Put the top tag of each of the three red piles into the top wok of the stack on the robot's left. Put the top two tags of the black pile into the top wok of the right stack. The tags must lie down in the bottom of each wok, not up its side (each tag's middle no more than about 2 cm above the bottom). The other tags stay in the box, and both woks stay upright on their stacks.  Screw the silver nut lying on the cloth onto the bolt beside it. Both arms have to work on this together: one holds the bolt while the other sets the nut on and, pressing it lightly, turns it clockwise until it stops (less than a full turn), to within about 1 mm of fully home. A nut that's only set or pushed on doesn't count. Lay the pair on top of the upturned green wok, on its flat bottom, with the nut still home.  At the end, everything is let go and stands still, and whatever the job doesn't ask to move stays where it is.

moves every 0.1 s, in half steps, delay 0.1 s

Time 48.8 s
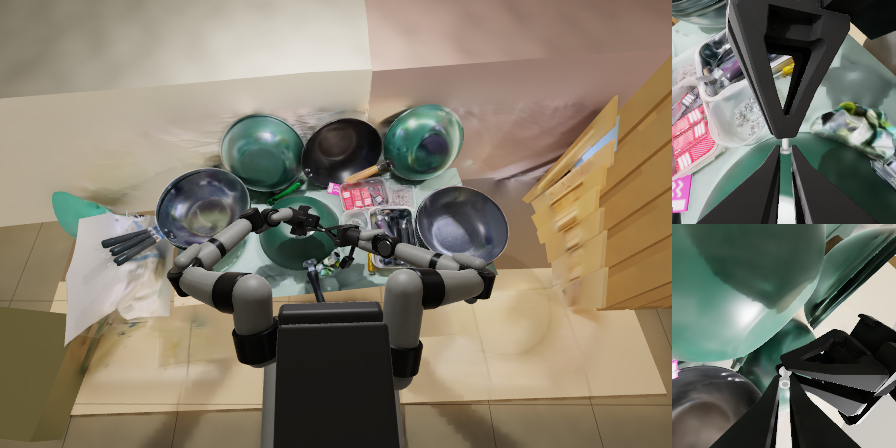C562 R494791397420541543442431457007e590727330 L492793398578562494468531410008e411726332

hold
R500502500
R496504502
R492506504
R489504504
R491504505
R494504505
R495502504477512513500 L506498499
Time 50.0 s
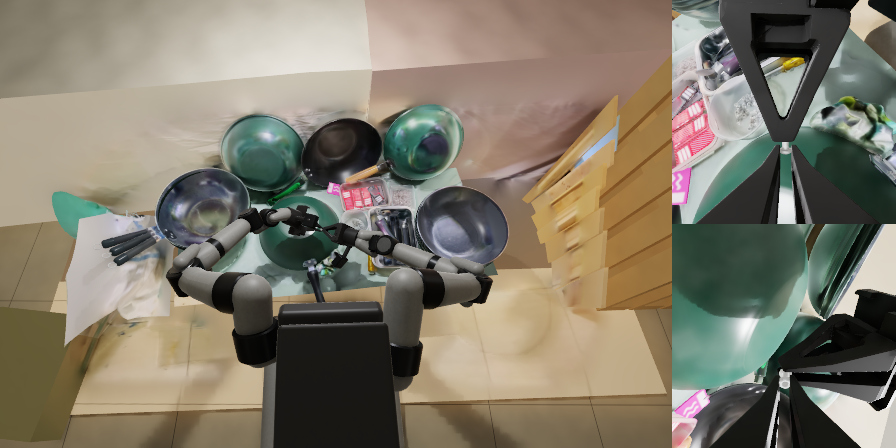C562 R492792398420541543450414490007e589732329 L491793399578563495469530410008e411726332

R500502500448528528500 L507496498
R500502500448526528500 L507498498
R501502498448526528500 L506498499
R501502498446526527500 L504498498
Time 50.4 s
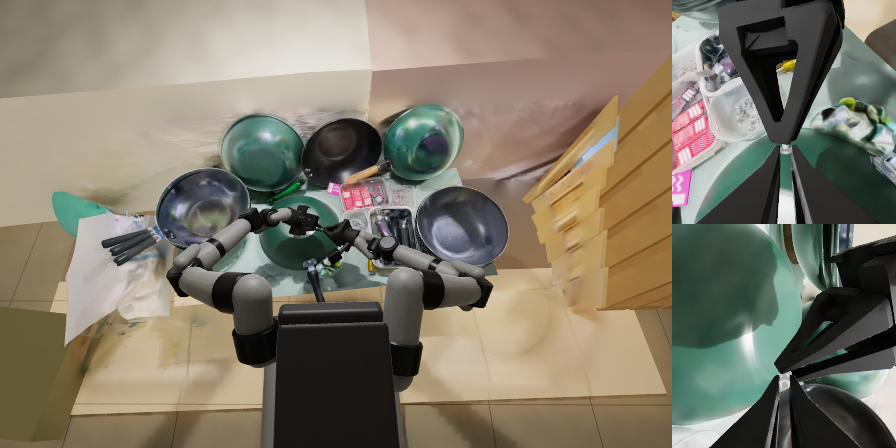C562 R493792398420541543475411538007e590734327 L492793399578562494469531410008e411726332

R500502497445526528500
R498504499446528527500
R498504499446528527500
R500504497446528527500
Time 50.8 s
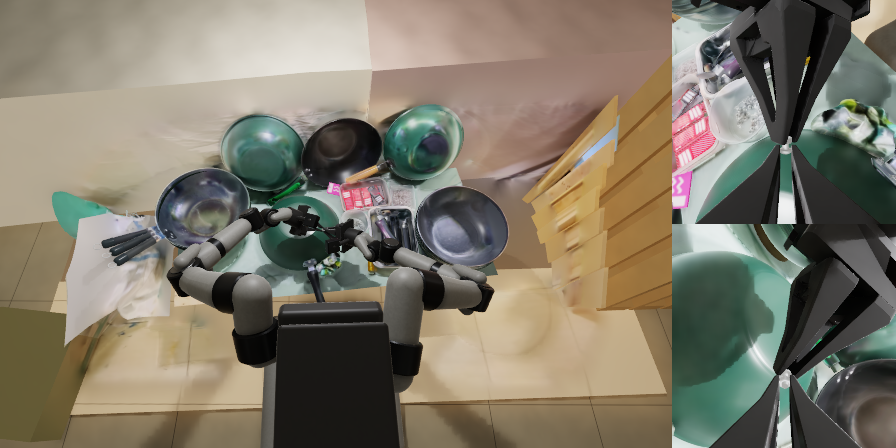C562 R493792398420541543503431572007e591736325 L492793399578562494469531410008e411726332

R501502498448528528500
R501502498448526528500
R500502497446526527500
R501502498446528527500
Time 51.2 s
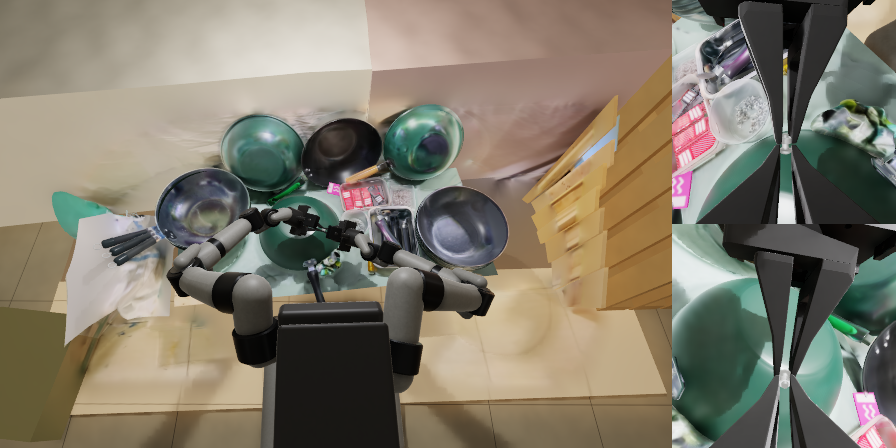C562 R493792398420541543528461588007e591738323 L492793399578562494469531410008e411726332

R500500500500500500500
R500500500500500500500
R500498500488506506500
R500502500490504503500
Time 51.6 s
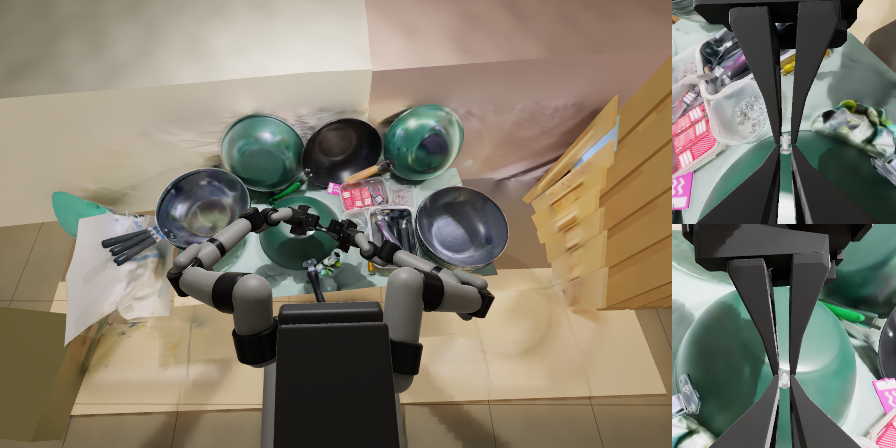C562 R493792398420541543536475590007e592739322 L492793399578562494469531410008e411726332

hold
hold
R500502500501500498540
R500502500501500498540
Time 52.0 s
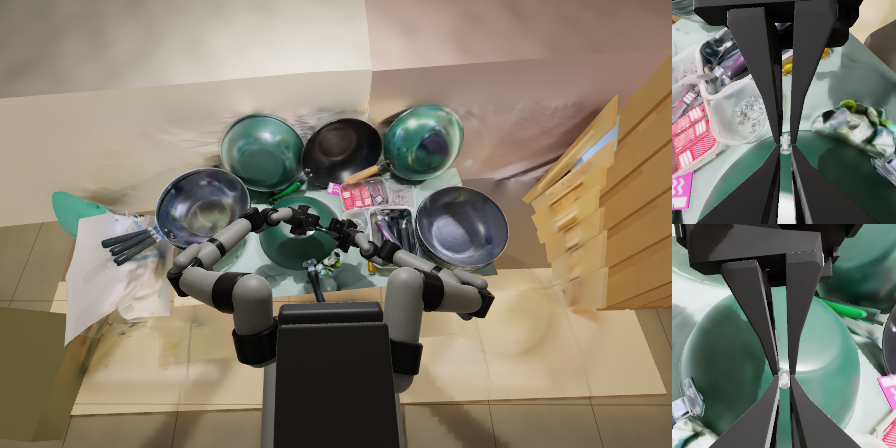C562 R493792398420541543537477590021e592739322 L492793398578562494469531410008e411726332

R500502500500500500529
R500502500500500500510 L497502500
L497502500
hold
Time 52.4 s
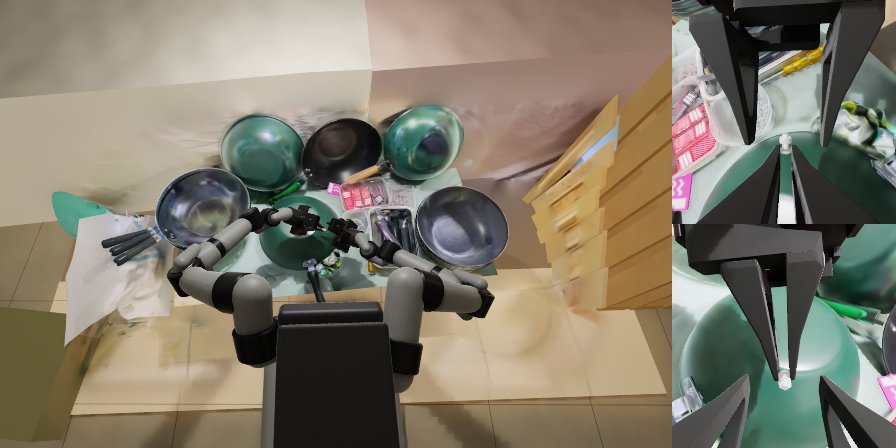C562 R493792398420541543537477590049e592738322 L492793398578562494469531410008e411726332

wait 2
R511494493
R523488487
R537484491496506502500
R544484496490512503500
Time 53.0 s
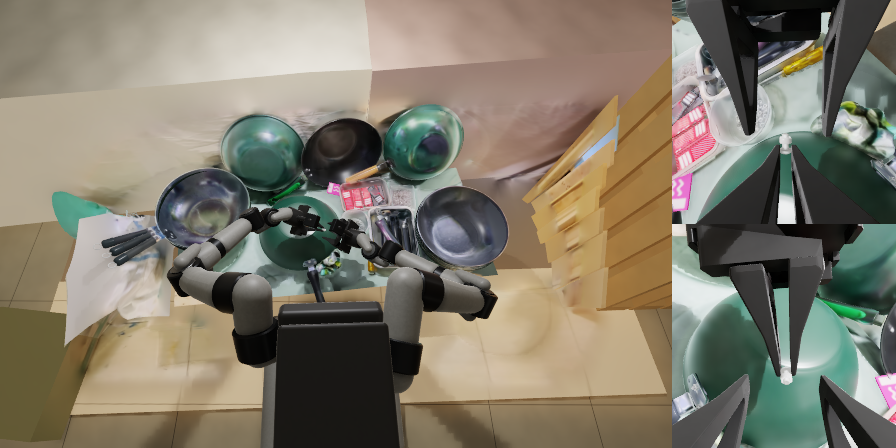C562 R496791396420541543537479590049e594736321 L492793398578562494469531410008e411726332

R547478514485522506500 L487502507498498506500
R550478526479528507500 L477504513496496515500
R554480529478530506500 L459506524492492527500
R551478529481530505500 L441506533490486535500
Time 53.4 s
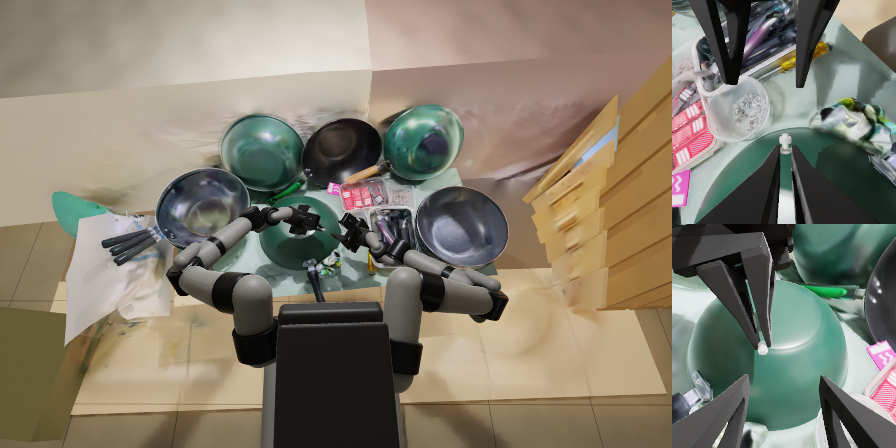C562 R505787398425544550553494584049e597730319 L489794400573568493468526409008e411723333

R552476530481530505500 L437504535491486538500
R552476530479530507500 L440504532489488537500
R554476532479530507500 L443504532489488537500
R549478528481528505500 L447506532490488535500
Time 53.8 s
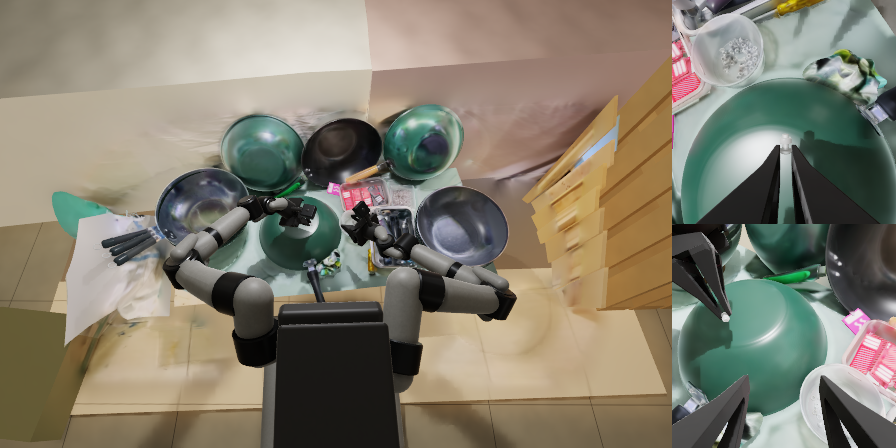C562 R514783404434548558570511571049e599725318 L477795406554584494472511405008e412717335

R532484520489518501500 L468502521494492524500
R527484518492516501500 L478504516494492521500
R529486518488518503500 L473512512491492521500
R526484515492514501500 L479508511495494516500
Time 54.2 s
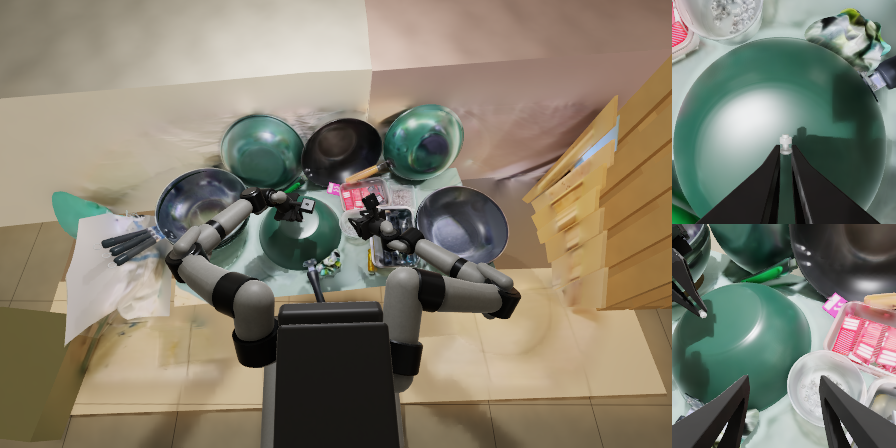C562 R519782406439552560577519561049e600722319 L472796409543590492475504403008e414715338

R520486513497510500500 L484510511497496510500
R515492509497508500500 L488514506498496506500
R514492508497506500500 L488516506499496504500
R514492508497506500500 L491514505
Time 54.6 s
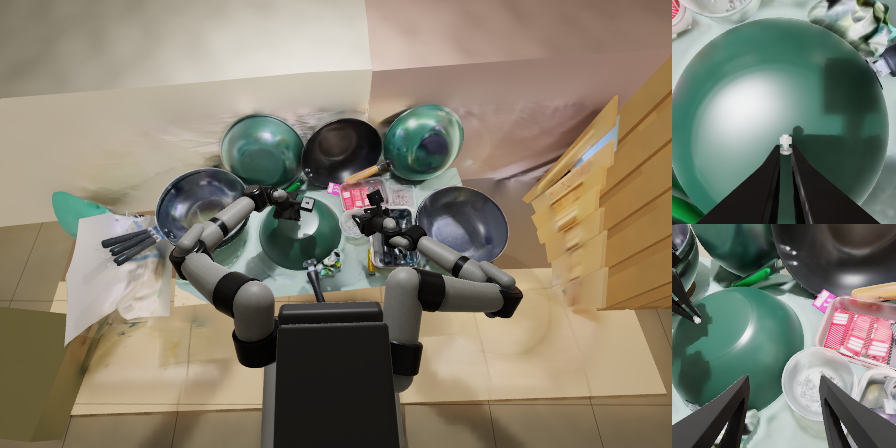C562 R522780408442553562580523556049e601721319 L470798411538592492476502403008e415715339

R512492507 L492512504
R511494509 L496510502
R514494508498504499500 L498510503
R513492510498506499500 L498514503
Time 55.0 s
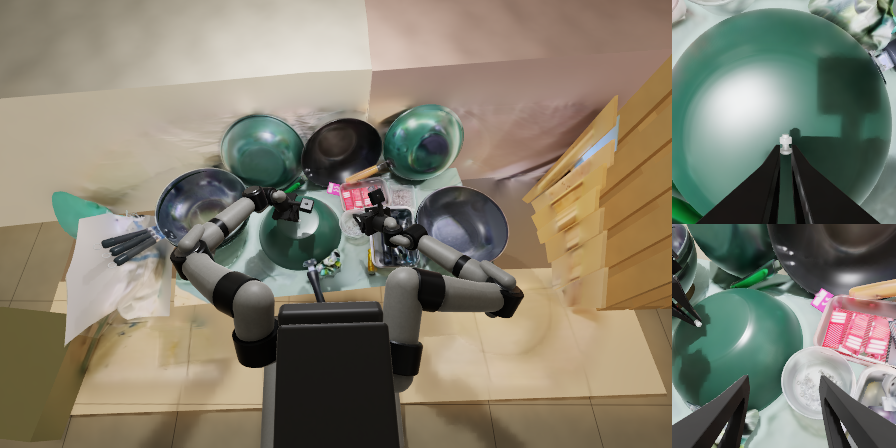C562 R522780408442554561581525554049e601720319 L469800410537593491476500403008e416716339

R511492509 L498512503
R509494507 L499506504
R508496506e499486504 L499502504
R508496506e499486504 L501500506
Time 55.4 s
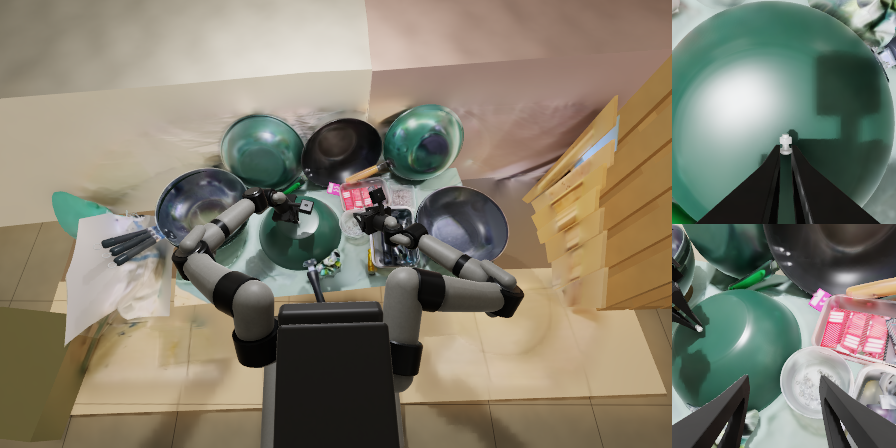C562 R523779409444554562581524553049e601719319 L468802410536593491477500403008e416716340

R506496505 L502500504
R506498502 L502500504
R504500501 L502498504
L500498503
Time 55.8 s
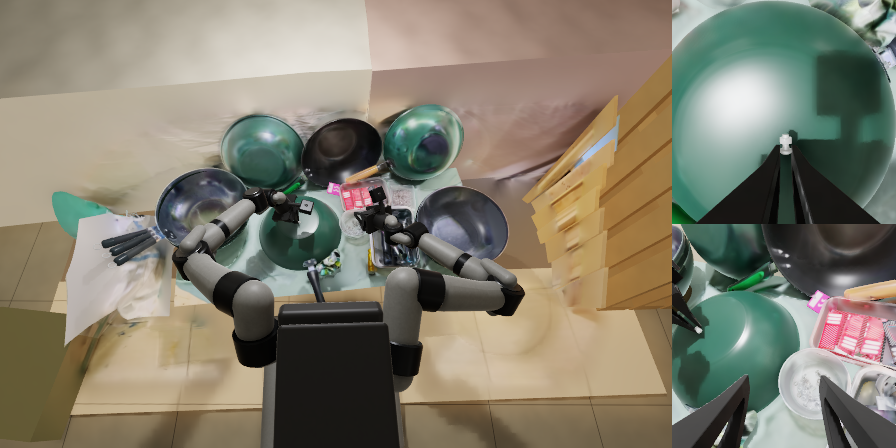C562 R524779409444554563582524553049e601718319 L469802411536593492477500403008e416717340

hold
hold
hold
hold
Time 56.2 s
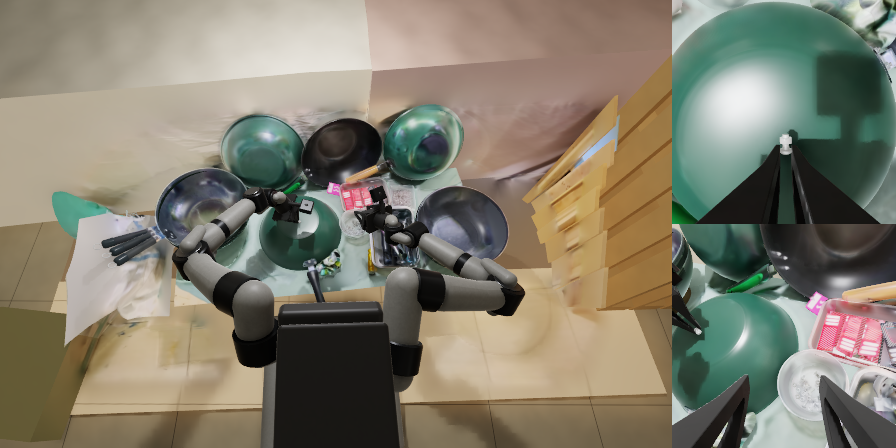C562 R524778410444554563582524552049e601718319 L469802411537593492477500403008e416717340

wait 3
L499504502
L500508500499500502500
L500512500
L504512498
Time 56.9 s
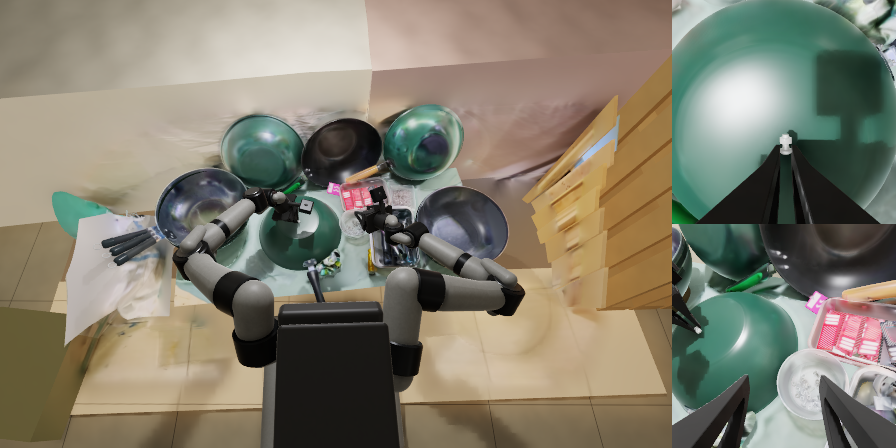C562 R524778410444554563582524552049e601718319 L468803411536593492477500403008e416717340

L502510497
L501506498
L502506501
L502506501
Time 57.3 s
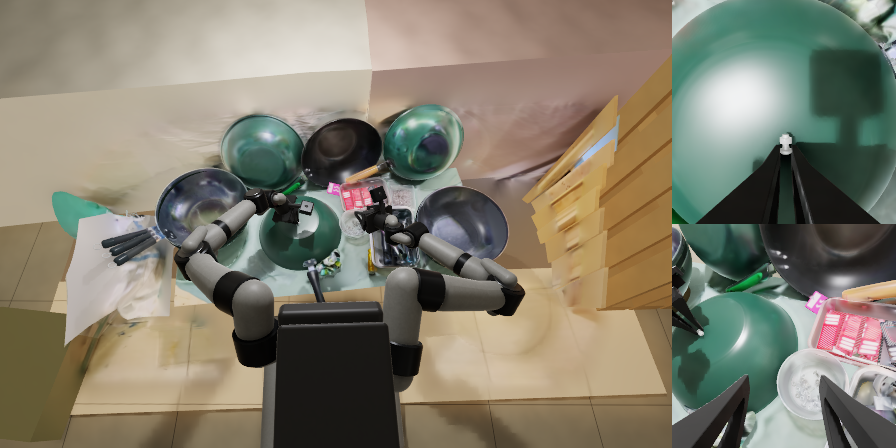C562 R524778410444554563582524552049e601718319 L468804411536593491478500403008e417718340

L503506500
L500500500
hold
hold
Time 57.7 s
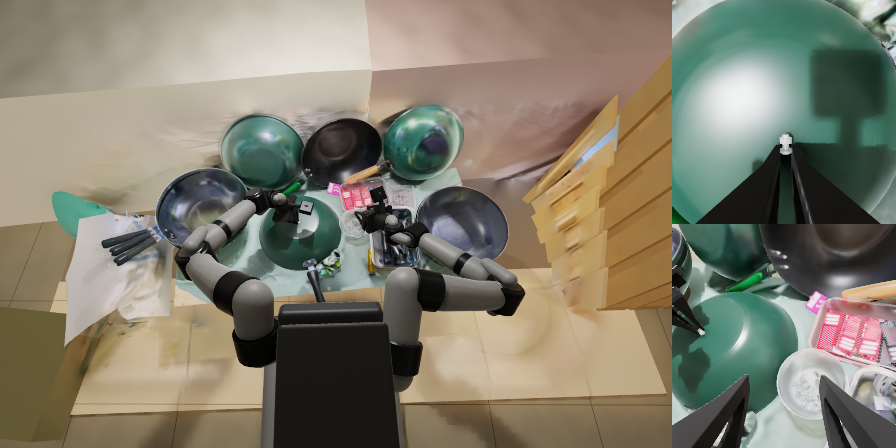C562 R524778410444554563582524552049e601718319 L468804411536593492477500403008e417718340

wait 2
R501500506e499502502
R502500520505498496500e495508506
R502500540511494493500e491520515
R497498559516490489500e483532522
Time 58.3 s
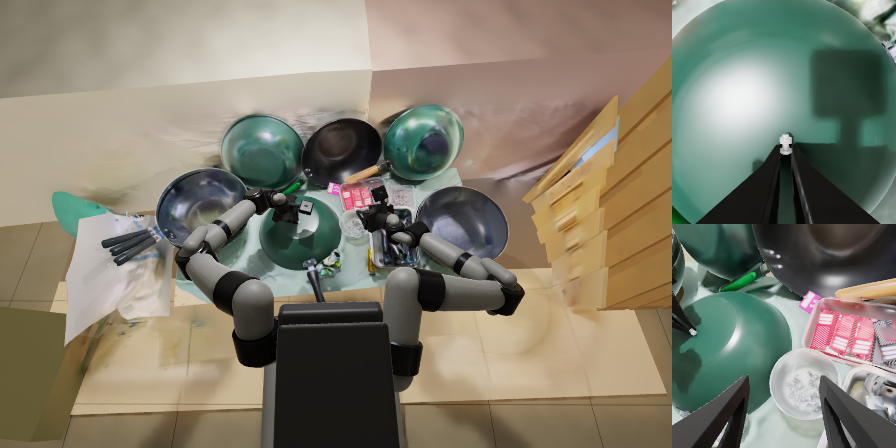C562 R526780413446555564583520553049e600720321 L468804411536593492477500403008e417718340

R503494578518490486500e477540530
R507498589519490485500e470546535
R512502595518492483500e463550537
R517508599513496483500e455552541
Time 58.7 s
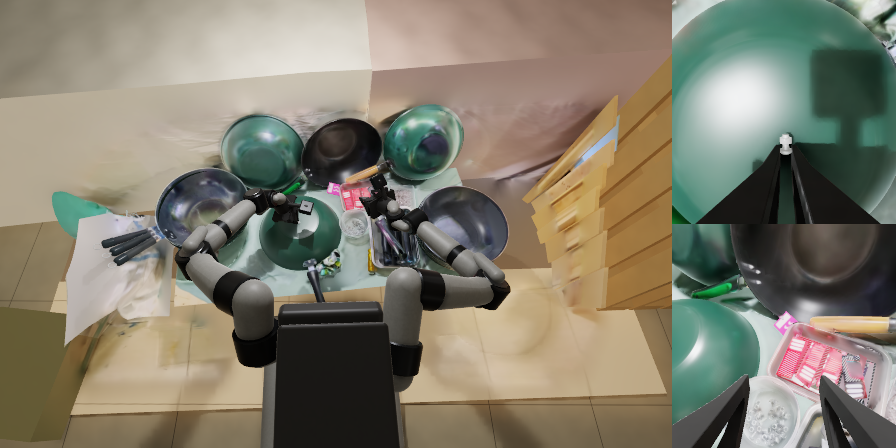C562 R530781431449552569581502559049e594728327 L468804411536593492477500403008e417718340

R522514598509500482500e449552544
R529524593503504482500e440550545
R531536584498506483500e436548544
R530548569491508485500e431542543
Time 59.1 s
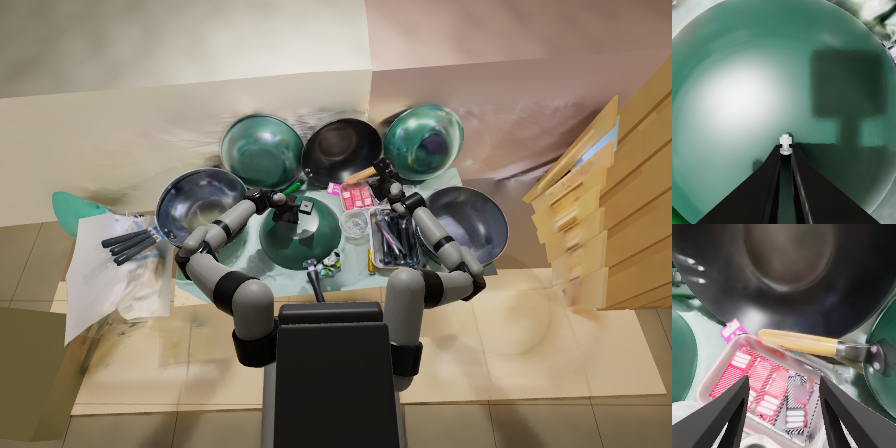C562 R539786451461557572582487555049e583737335 L468804411536593492477500403008e417718340

R525560550483510489500e429538539
R517570533478510493500e428532538
R506578515474510498500e429526533
R492582497472508501500e432520529
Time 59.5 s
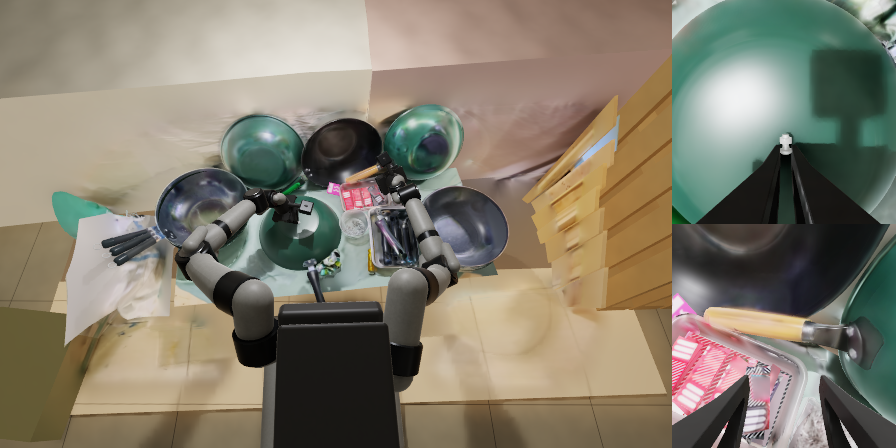C562 R547801458472570566586487550049e570744342 L468804411536593492477500403008e417718340

R484578485472506501500e439514523
R477570477473506502500e444510520
R473556476476504504500e455506516
R475540480481502505500e466504511
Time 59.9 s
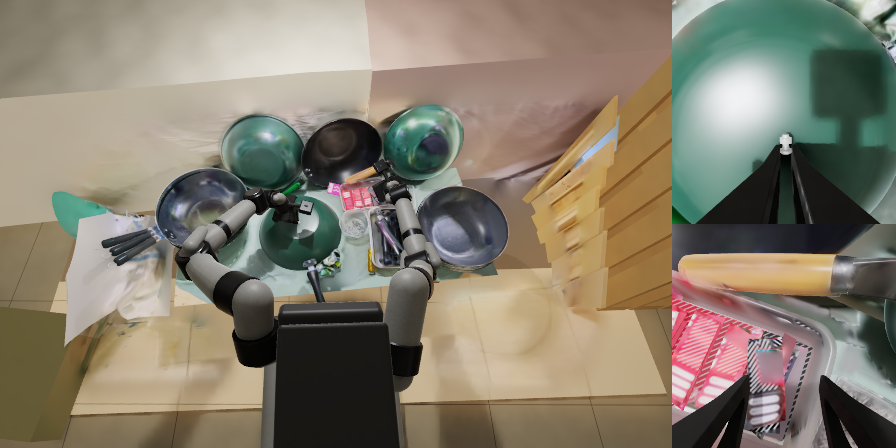C562 R545816454475581553588496548049e560746347 L468804411536593492477500403008e417718340

R483524487489502504500e479502507
R489506494e493502502
R497500498
hold
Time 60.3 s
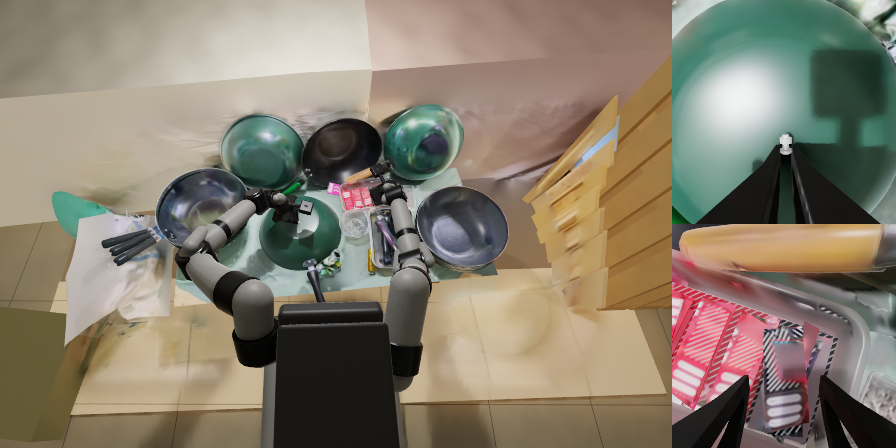C562 R543819452474583550588499548049e557746348 L468804411536593492477500403008e417718340

hold
hold
hold
hold
hold
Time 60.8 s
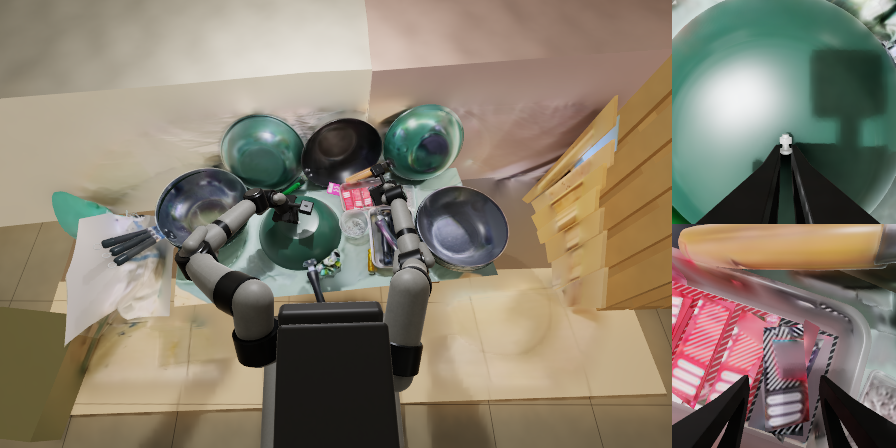C562 R543819452474583550588499547049e557746348 L468804411536593492477500403008e417718340

hold
R498504499500500500493 L500500500500500500525
R497508500500500500493 L500500500500500500525
R497510500 L500500500500498500517
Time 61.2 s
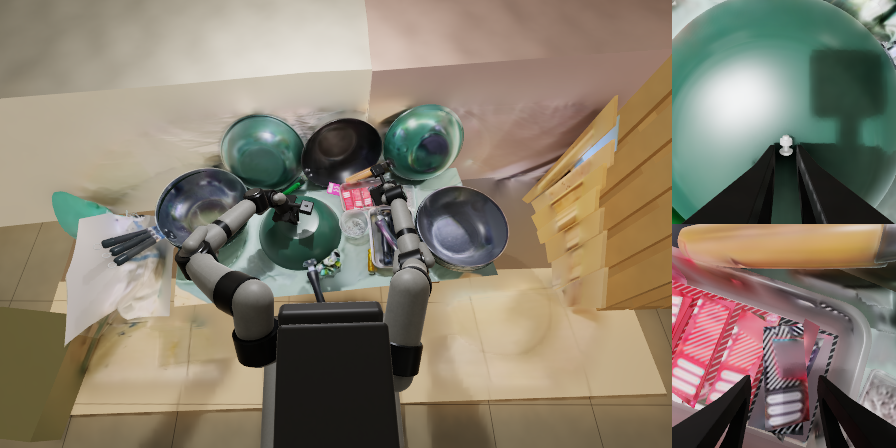C562 R543820452474583549588499547042e557746348 L469804411536593491477500403029e417718340

R499510502 L496500502
R502504504 L494500501
R502506504 L496502499
R498504506
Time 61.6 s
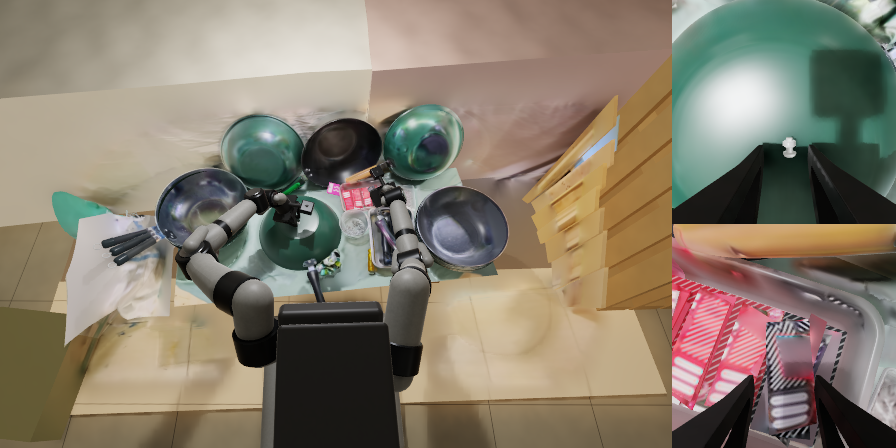C562 R543822452474583549588500547042e556746348 L469804411536593491477500403032e417718340

R499506504
R498500506
R501496506
R501494506
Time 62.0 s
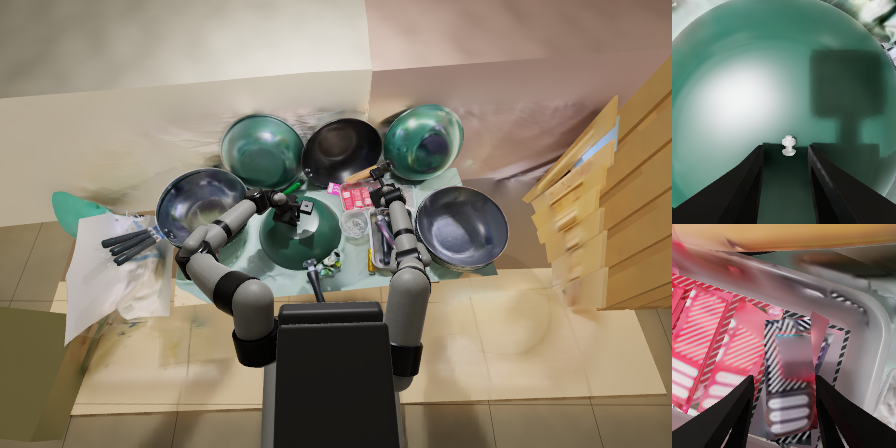C562 R543824451474583549588500547042e555746349 L468804411536593491477500403032e417718340

R501494506
R501494506
R501494506
R499496504
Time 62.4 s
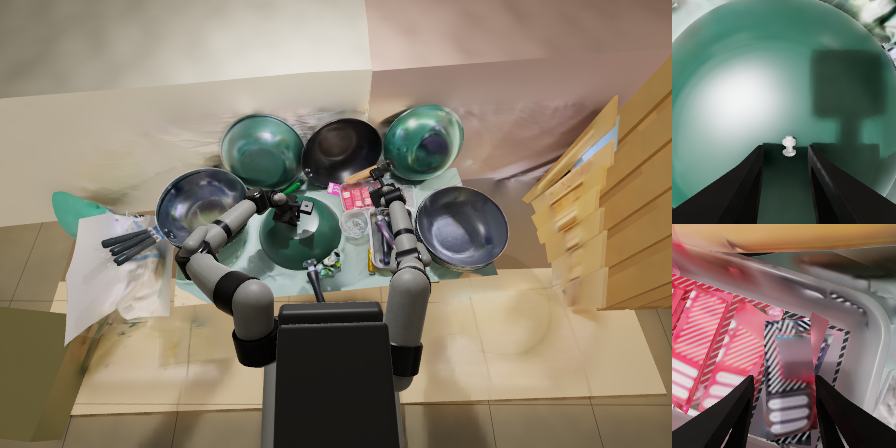C562 R543823452474583549588500547042e555746349 L469804411536593492477500403032e417718340

R499496504
hold
hold
hold
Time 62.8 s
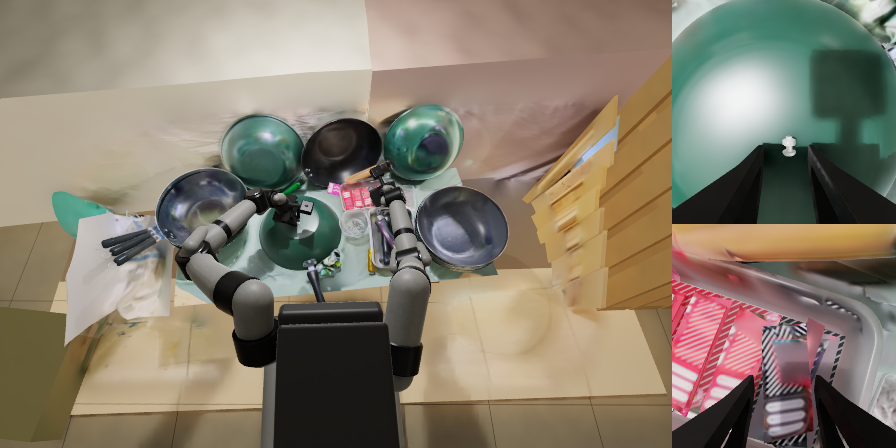C562 R543822452474583550588499547042e555746349 L468804411536593492477500403032e417718340

R500504497
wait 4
R500504500
R500504500
hold
hold
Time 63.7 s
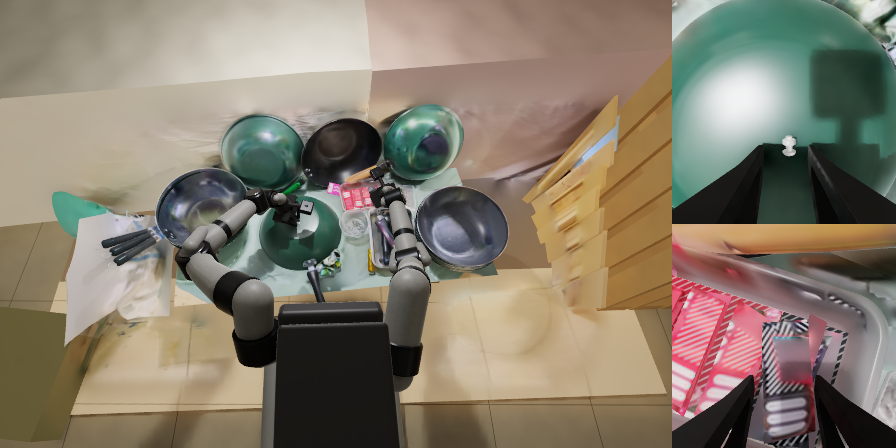C562 R543824452474583549588499547042e554746349 L468804411536593492477500403032e417718340

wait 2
R499496502
R499496502
R500496500
R501496498
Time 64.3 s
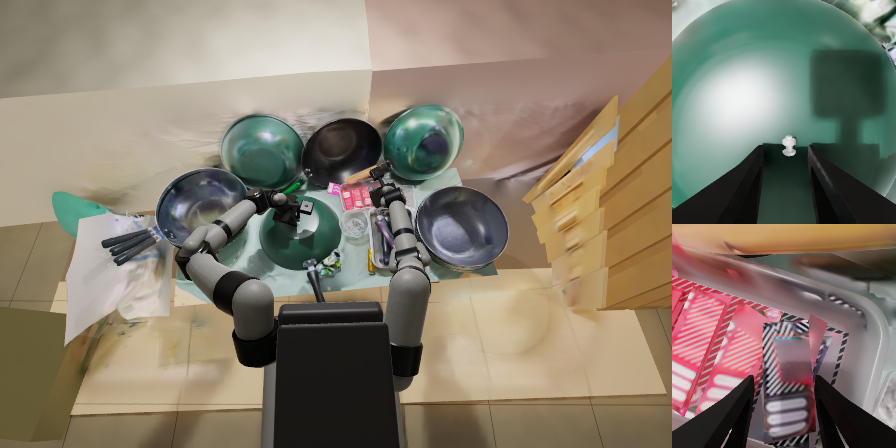C562 R543823452474583550588499547042e554746349 L468804411536593492477500403032e417718340

hold
R505502496
R505508494
R505508494
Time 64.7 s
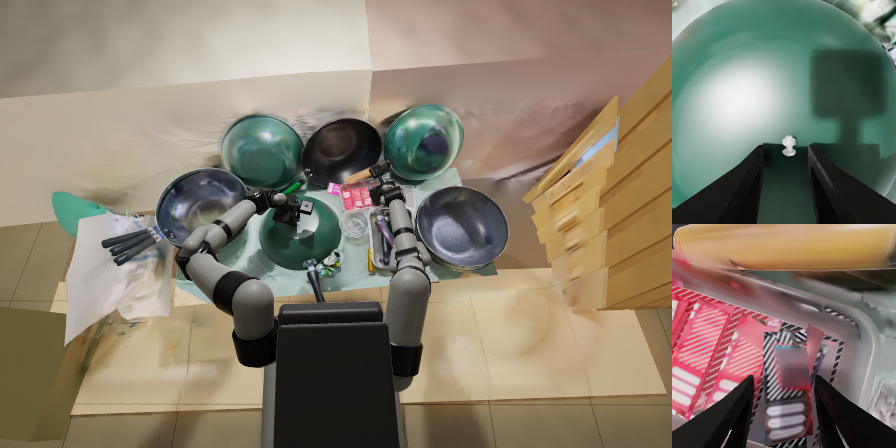C562 R543822453474582550588499547042e554746349 L468804411536593492477500403032e417718340

R502504497
R502504497
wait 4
R500504497
R498506499
R500508500
R502506501
R495496506
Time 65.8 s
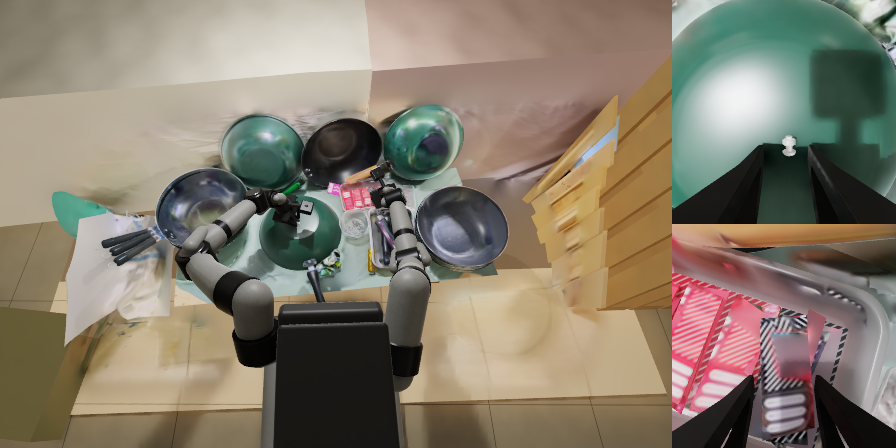C562 R543824451475583549588499547042e554746349 L468804411536593492477500403032e417718340

R495494506
R495494506
R495494506
R496496505
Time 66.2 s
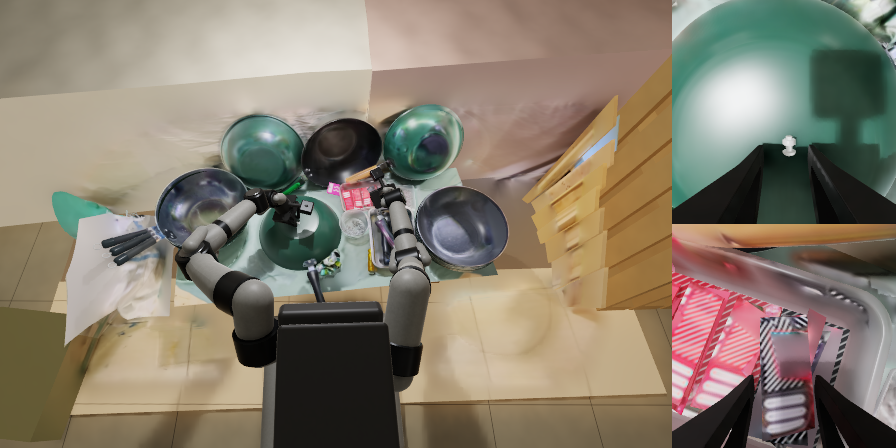C562 R543824452474583549588500547042e554746349 L468804411536593492477500403032e417718340

R499496504
R502496504
R502496504
hold
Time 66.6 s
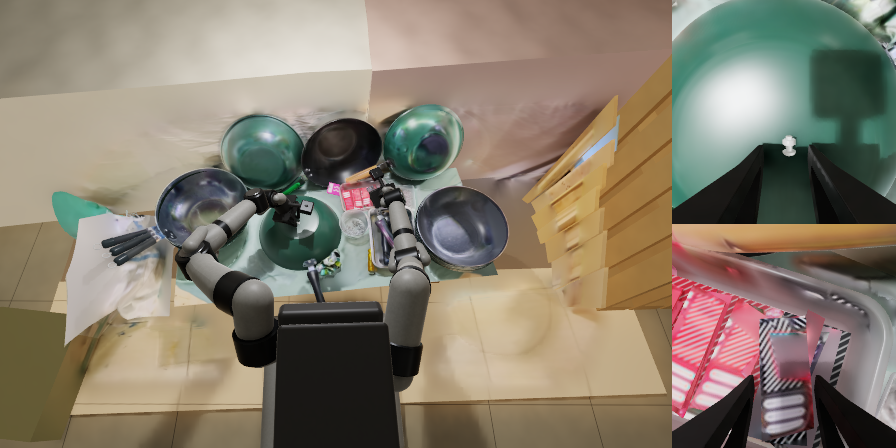C562 R543824452474583550588499547042e554746349 L468804411536593492477500403032e417718340

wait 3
R500498500
R498496499
R500496497
R500496497
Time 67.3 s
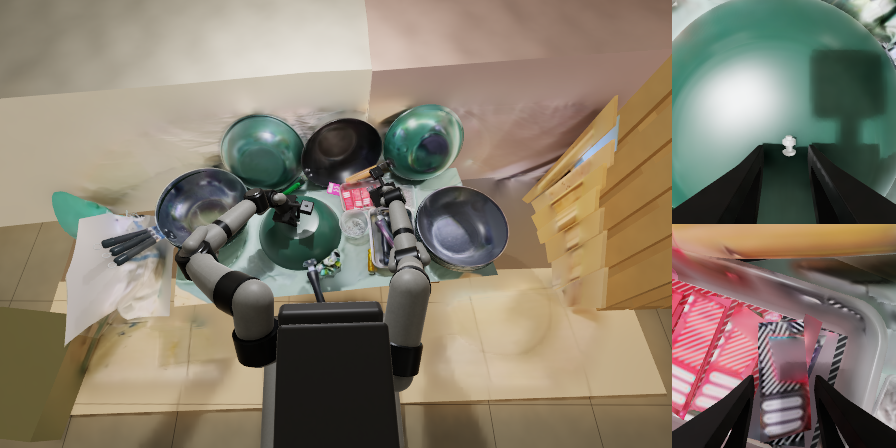C562 R542822453474582551588499547042e554745349 L468804411536593492477500403032e417718340

R503506492
R502510491
R499510492
R499510492
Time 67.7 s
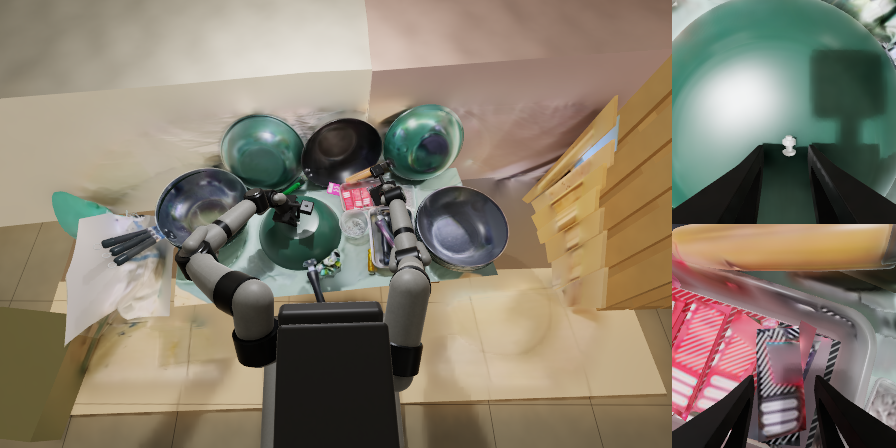C562 R543822453474582551588499547042e554746349 L468804411536593492477500403032e417718340

R501508493
R502504497
hold
hold
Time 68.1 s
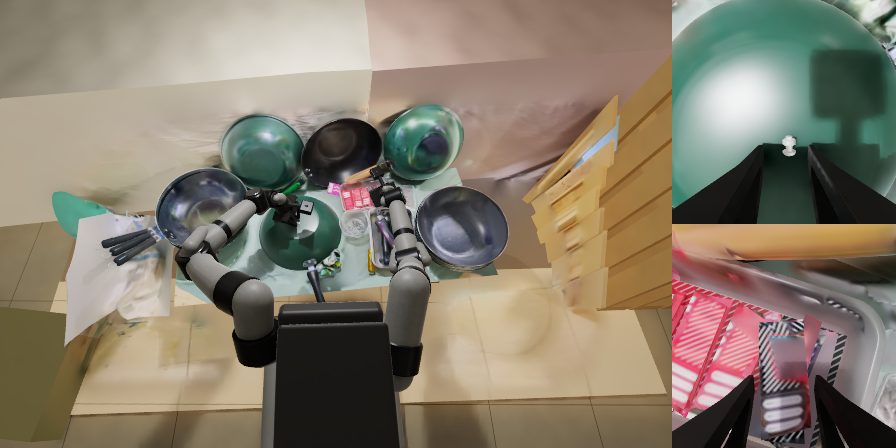C562 R543823452474583550588499547042e554746349 L468804411536593492477500403032e417718340

hold
R500498500500500500485
R500500500500500500485
R500500500500500500493
R500500500500500500495
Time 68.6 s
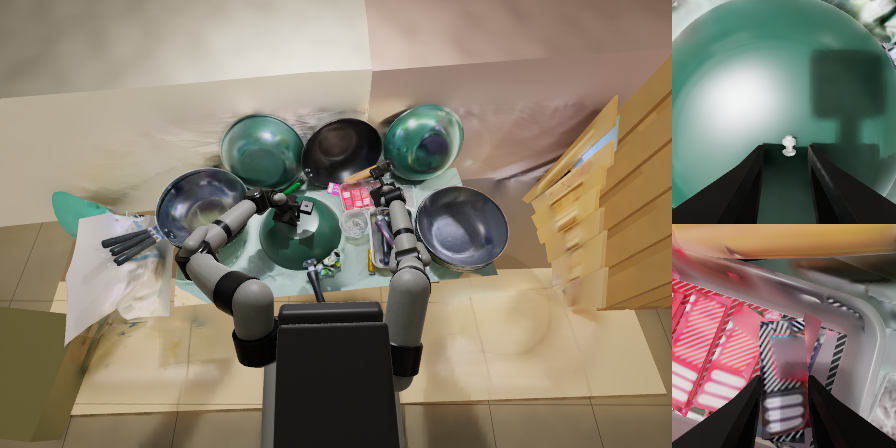C562 R543823452474583550588500547032e554746349 L468804411536593492477500403032e417718340

R499498502500500500495
R500500500500500500495
R499498502500500500505
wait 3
R502492501 L500492500
R502490501 L500484500
R500482500 L498472503
R500478497 L494462505
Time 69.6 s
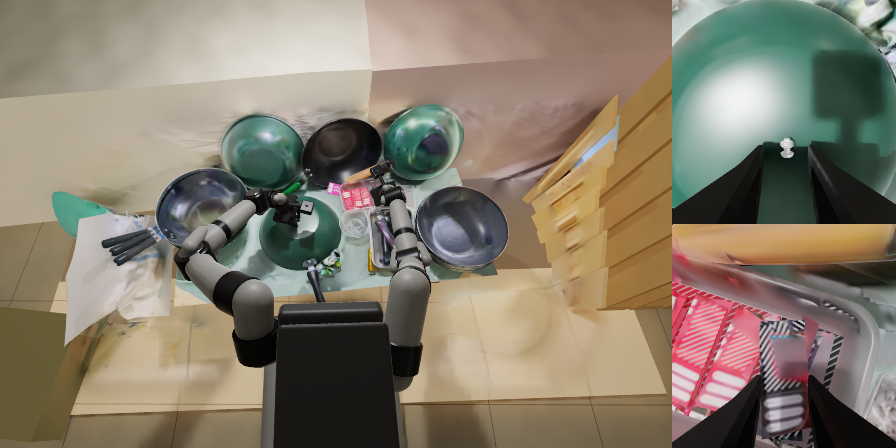C562 R543820453474583549588500547032e556746348 L469803411537592492478500402032e416717339

R504460498502506501500 L491456505512504501500
R508452493500516500500 L489458504521508499500
R519448485501522498500 L486470502525510497500
R529446479503522500500 L486478502525512497500
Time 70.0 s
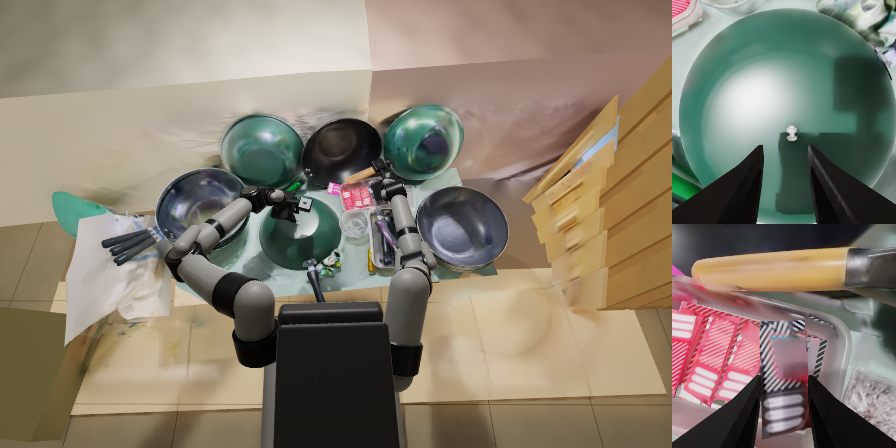C562 R542809452478582553592499539032e559749345 L467795412538592501476511404032e412713336

R538452477503524500500 L492480501522512497500
R553462470500524500500 L494480501524512496500
R550468465502522501500 L493480499525512497500
R557472463502522501500 L491482498522510497500
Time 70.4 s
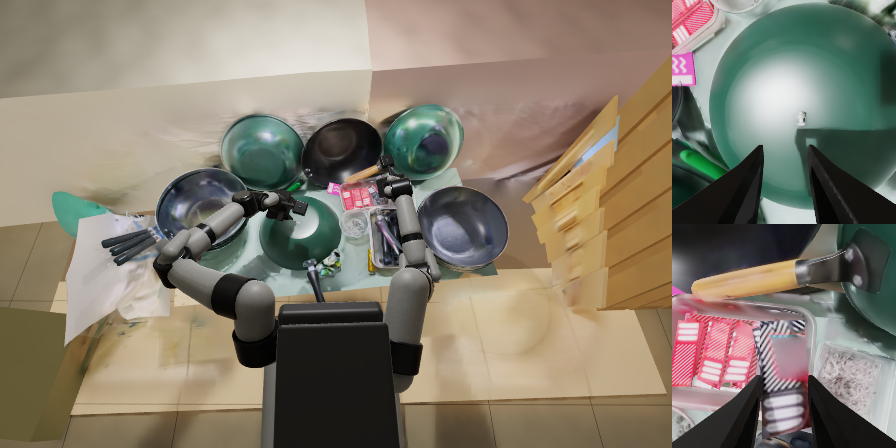C562 R551797448487581558597499524032e562754340 L465791413541590515470528409032e408710332

R558476461500522500500 L491482498522512497500
R557474463500522500500 L493482499524512496500
R555472464502522501500 L492484497524512496500
R555476462502522501500 L494486495521512496500
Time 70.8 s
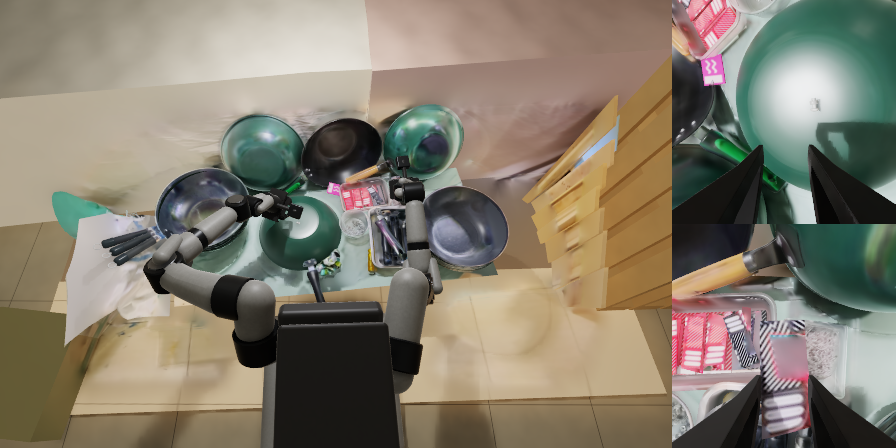C562 R563790441496580560600498509032e563759334 L463787414544585528467544417032e405707328

R555482459502522501500 L495486494521512496500
R552484462502522501500 L496484495521512496500
R556490460499514502500 L496486492521512496500
R557494458 L496486492522512497500
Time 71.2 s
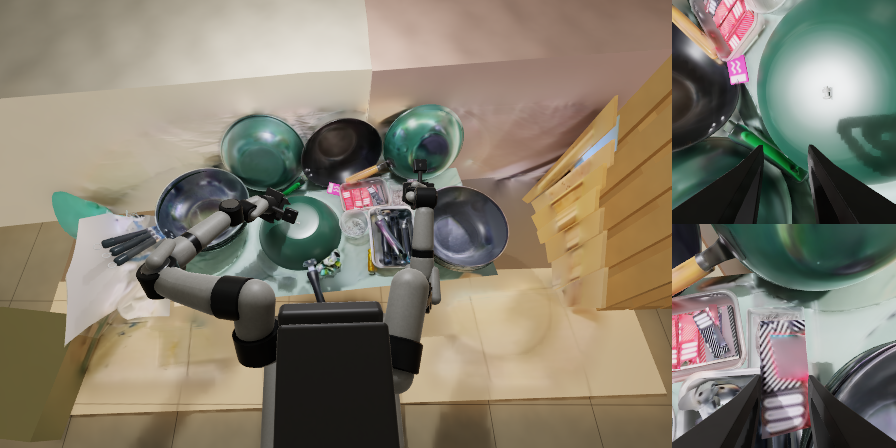C562 R574785434504579561600499495032e564763329 L461783415548579539463558427032e402706324

R563496458 L496488492521512496500
R567502456 L496488492521512496500
R561506457494500501500 L495486494521512496500
R561510457e553488460 L498484493521512496500
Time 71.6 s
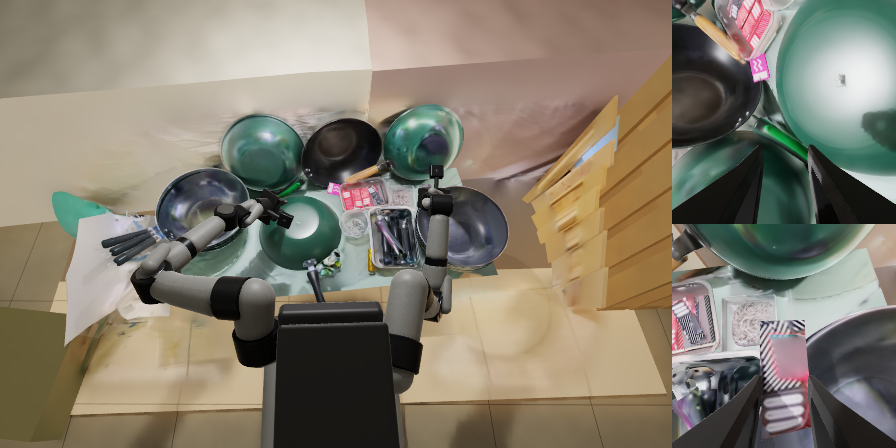C562 R587784426504580560600500495032e572762323 L459780415552571548461570440032e401705322

R563510458e553486458 L499486494518512496500
R571512457498502496500 L501488493516510495500
R567514459497500498500 L499488494515510497500
R555522462497498500500 L499490494512508497500
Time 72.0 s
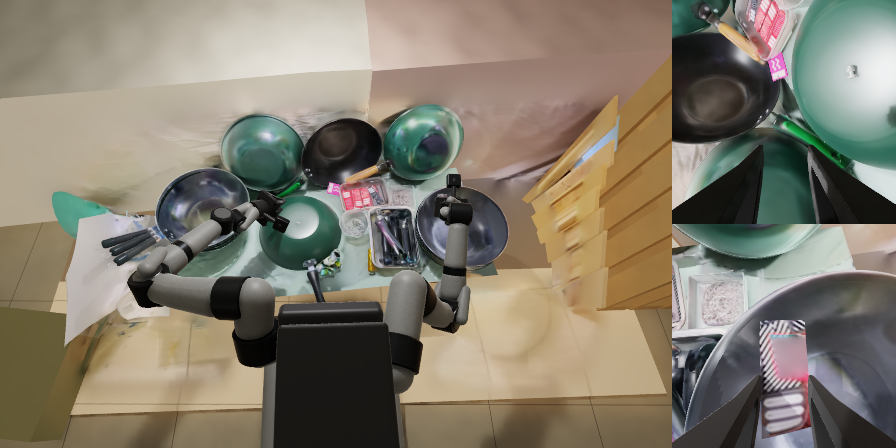C562 R599786418503581558600500495032e581760315 L458778415556563554460577451032e400705320

R557532463496500499500 L501490496510508497500
R555540462494500501500 L502492494508508499500
R547554466493500502500 L504492495507506501500
R543560470493502499500 L504494495506506499500
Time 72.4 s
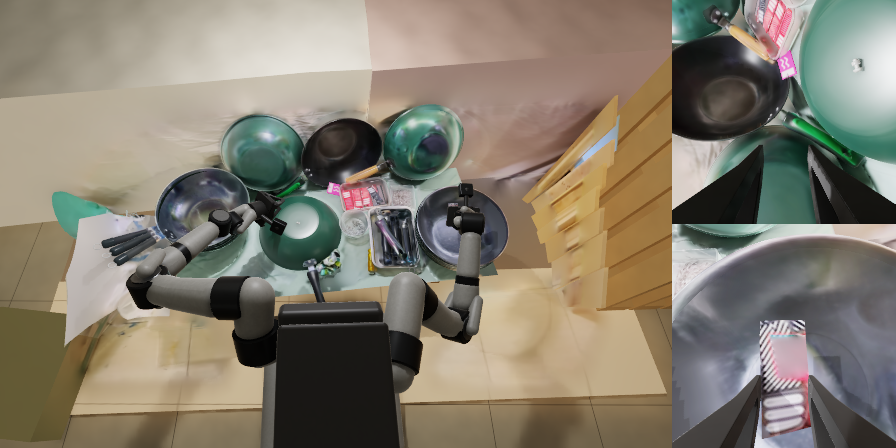C562 R610792412503582557600499495032e586758309 L458776414558559557459581457032e399705319

R536564473492500501500 L504494498504506498500
R530560478494500501500e515492484
R522554482493500499500 L502498497
R512548484494500501500
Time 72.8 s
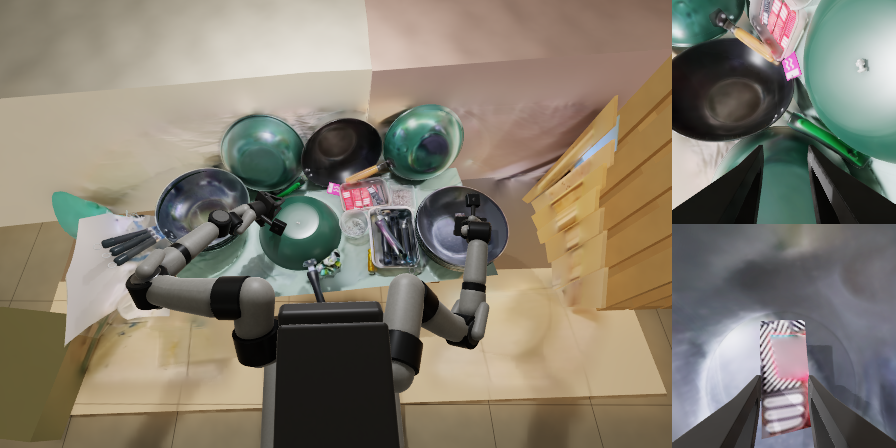C562 R616803408503585553600500494032e588757306 L458775414559558557460582459032e399705319

R513536490
R509530492497500500500
R505530491
R505524494
